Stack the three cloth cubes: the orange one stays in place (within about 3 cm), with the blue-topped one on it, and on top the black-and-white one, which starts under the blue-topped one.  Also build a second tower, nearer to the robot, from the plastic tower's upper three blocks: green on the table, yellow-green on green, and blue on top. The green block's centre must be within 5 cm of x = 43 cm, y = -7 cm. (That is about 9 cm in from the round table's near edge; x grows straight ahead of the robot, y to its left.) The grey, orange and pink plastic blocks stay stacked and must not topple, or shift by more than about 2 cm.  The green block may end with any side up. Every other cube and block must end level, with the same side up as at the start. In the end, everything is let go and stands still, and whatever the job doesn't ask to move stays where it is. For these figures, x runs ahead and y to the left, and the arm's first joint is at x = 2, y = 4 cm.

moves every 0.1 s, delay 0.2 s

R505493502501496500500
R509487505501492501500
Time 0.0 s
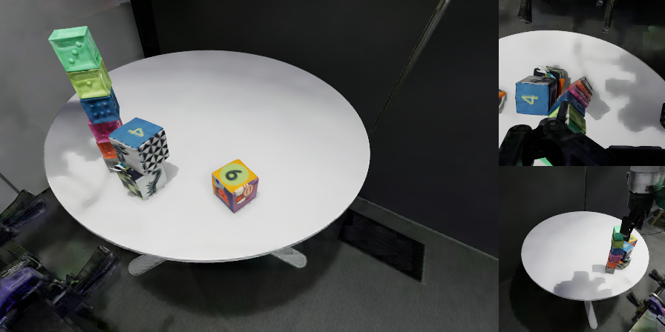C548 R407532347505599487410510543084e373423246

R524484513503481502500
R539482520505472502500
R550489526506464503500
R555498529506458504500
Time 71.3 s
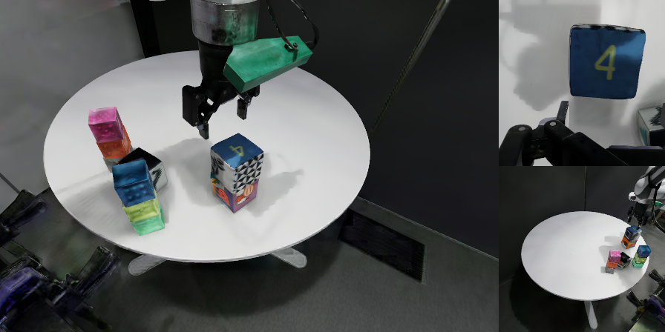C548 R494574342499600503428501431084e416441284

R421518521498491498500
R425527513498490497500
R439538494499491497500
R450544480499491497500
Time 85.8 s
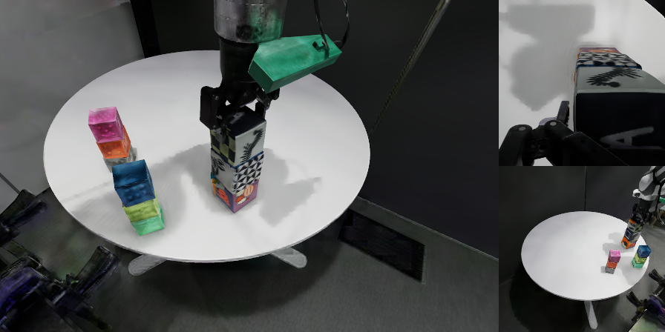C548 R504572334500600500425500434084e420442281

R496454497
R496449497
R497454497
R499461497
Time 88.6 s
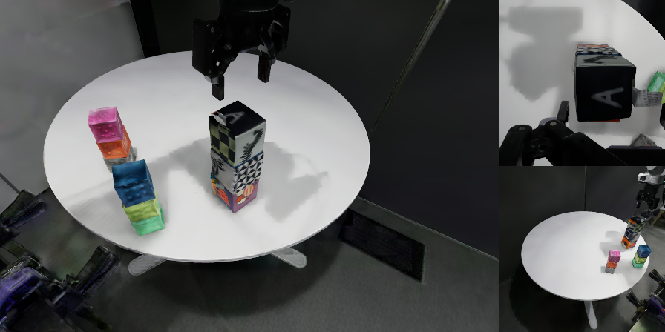C548 R504551334500600499425499434084e413435275

hold
hold
hold
hold
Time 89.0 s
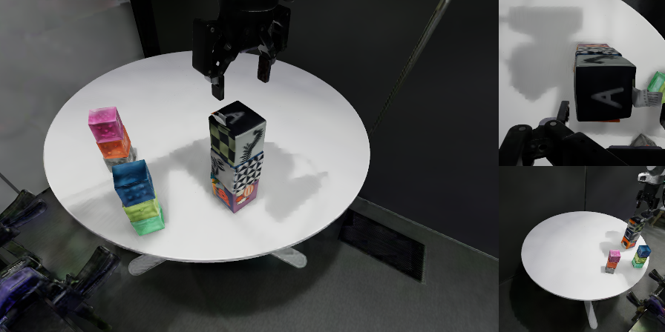C548 R504551334500600499425499434083e413435275

done
